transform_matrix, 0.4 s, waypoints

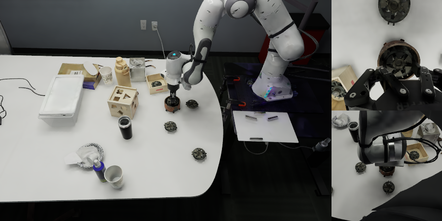R 529 5 70, 0 0 -100, 0 100 0, 59. Camera 533 977 1140, 3 -64 -77, -100 -4 0
matrix: -1.000 -0.003 -0.003 0.529 -0.003 1.000 0.003 0.005 0.003 0.003 -1.000 0.070; gripper: 0.059

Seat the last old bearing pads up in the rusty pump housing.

matrix: -1.000 -0.001 -0.003 0.532 -0.001 1.000 0.000 0.007 0.003 0.000 -1.000 0.062; gripper: 0.018
